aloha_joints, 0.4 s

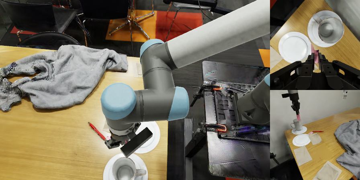R joints -169 -71 101 -120 -90 -125, 541 242 235, 0 0 -100, 69 72 0, 9. Camera 482 434 878, 6 -52 -85, -99 -12 0
[-2.950, -1.237, 1.766, -2.099, -1.570, -2.185, 0.11]

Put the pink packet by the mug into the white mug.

[-2.817, -1.121, 1.693, -2.138, -1.570, -2.062, 0.01]
